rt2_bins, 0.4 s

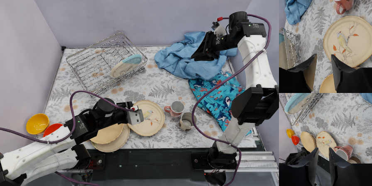R 402 -218 282, 42 61 -68, -1 -74 -67, 21. L 190 66 189, 49 -75 -44, -81 -21 -54, 30. Camera -128 22 849, 52 2 -86, 0 -100 -2

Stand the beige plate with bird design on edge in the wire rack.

0 128 128 128 128 128 128 195 99 114 108 140 111 122 171
